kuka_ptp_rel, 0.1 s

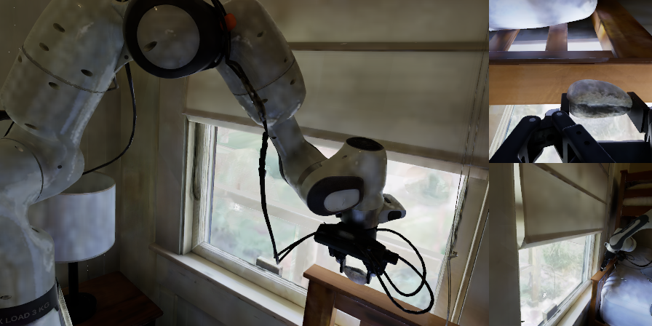R joints -48 31 28 -113 -4 157 -37, 646 -221 153, 31 9 -95, -26 97 0, 59. Camera -21 -592 560, 61 76 -22, 79 -61 9

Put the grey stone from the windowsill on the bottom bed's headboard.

PTP_REL {A1 0.36, A2 0.51, A3 -0.27, A4 0.37, A5 -0.19, A6 0.19, A7 0.16}
GRIP(19.0)
